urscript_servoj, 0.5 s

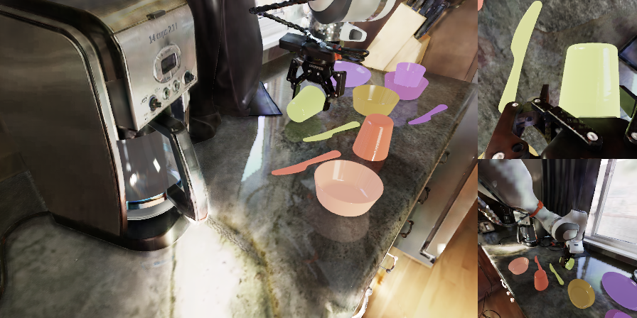R joints -18 25 3 -107 5 132 71, 613 -147 33, -1 10 -100, 100 0 -1, 88. Camera 256 542 424, 52 -60 -60, -75 -67 1
servoj([-0.3192, 0.4448, 0.0602, -1.8654, 0.0890, 2.3012, 1.2415])
rq_move(0)

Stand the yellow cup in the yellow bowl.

servoj([-0.5787, 0.6528, 0.1947, -1.5862, 0.4462, 1.9544, 0.9124])
